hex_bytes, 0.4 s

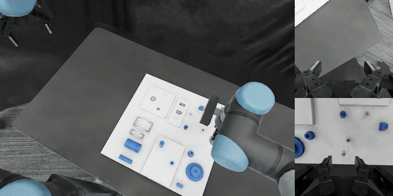R 239 692 195, 0 100 0, 44 0 90, 48. L -316 429 396, -1 100 -1, -87 -1 -49, 85. Camera 766, 0 90 43, 100 0 0

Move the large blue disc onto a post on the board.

8008008008008008006FD8047FA7FD7FD8057F5016
